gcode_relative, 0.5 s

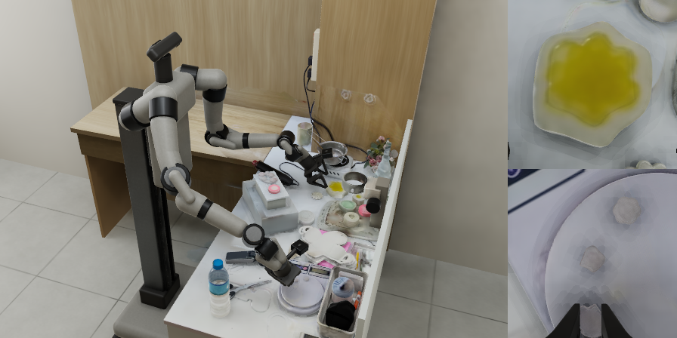R 546 -286 61, 18 39 -90, 91 -41 0, 11. L 511 299 62, 68 15 -71, 22 -98 0, 89. Camera 863 -1439 1310, -29 77 -56, 93 36 0

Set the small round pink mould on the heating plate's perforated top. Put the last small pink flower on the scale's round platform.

T1 G91 G1 X-0.8 Y0.2 Z-8.8 A0.3 B0.2 C0.7 S26.9
T2 G91 G1 X0.0 Y0.0 Z0.0 A0.0 B0.0 C0.0 S90.0
